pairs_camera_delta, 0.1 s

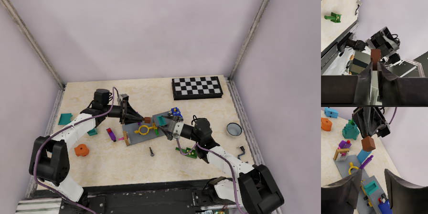R 7 71 854, -93 -30 20, 30 -95 -2, 50. L -94 51 850, 97 8 23, 20 -79 -58, 12. Camera 983, 0 -56 -83

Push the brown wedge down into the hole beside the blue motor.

R: position x=-8 y=+6 z=-7 rotation rx=+16.0 ry=-1.5 rz=-3.3 grip=+1 | L: position x=+0 y=+2 z=-1 rotation rx=-0.6 ry=+0.1 rz=+0.2 grip=-12
